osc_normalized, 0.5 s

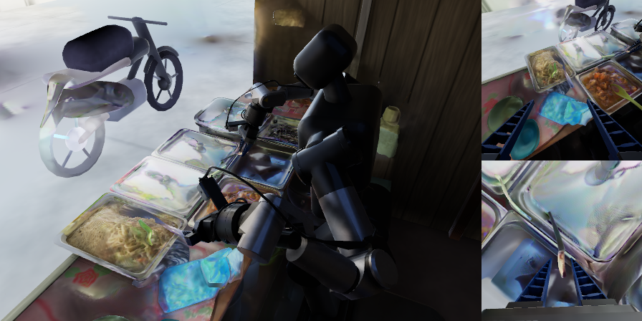R 417 -228 81, 26 22 -94, 65 -76 0, 37. L 247 405 290, 75 -32 -57, -42 -91 -4, 101. Camera -99 923 926, 34 -74 -58, -91 -41 0

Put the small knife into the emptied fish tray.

[0.001, -0.002, -0.004, 0.001, 0.000, -0.003, 1.00, 0.000, 0.000, 0.000, 0.000, 0.000, 0.000, -1.00]
